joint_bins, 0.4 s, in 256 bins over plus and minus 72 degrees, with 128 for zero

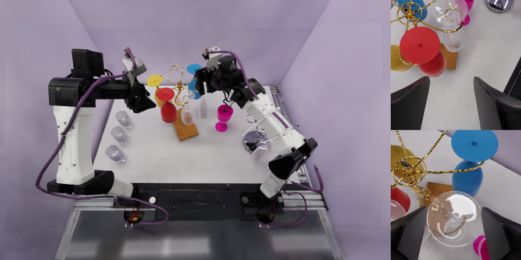R joints 33 101 113 -35 0 1, 423 -24 364, 77 51 -38, 55 -84 -2, 70. L joints -5 87 124 -81 46 34, 282 174 423, 44 -76 -47, -86 -51 1, 57. Camera -110 11 858, 51 0 -86, 0 -100 0

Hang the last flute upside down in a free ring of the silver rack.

128 128 128 128 128 128 162 128 128 128 128 128 128 161
